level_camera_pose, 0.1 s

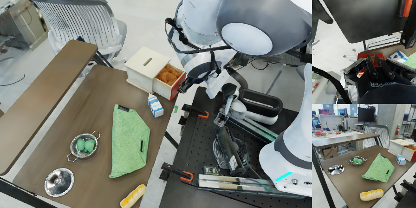R 113 744 636, -32 92 23, -58 0 -82, 24. Camera 794, 0 80 60, 100 0 0
R528686409468592523442500418024

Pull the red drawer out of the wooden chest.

R530685408465591524444500417000
